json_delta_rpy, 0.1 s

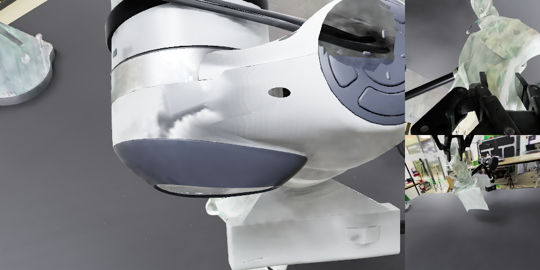R 515 -39 275, 26 40 -88, -79 62 5, 34. Camera 215 -268 772, 45 46 -77, 71 -70 0

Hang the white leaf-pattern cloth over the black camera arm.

{"arm": {"position": {"x": 5.6, "y": -2.7, "z": 1.9}, "rotation": {"roll": -0.1, "pitch": -2.9, "yaw": 2.9}, "grip": 0.01}}
